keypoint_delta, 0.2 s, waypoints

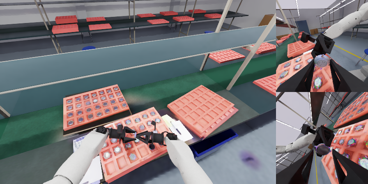R 10 727 385, -100 -5 7, 0 81 58, 54. L -11 727 387, 100 5 -8, -8 15 -99, 42. Base. Camera 948, 1 68 74, 100 -1 0

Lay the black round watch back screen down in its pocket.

R520498502499505501499497496 L501500500500500510499503491 B500500500
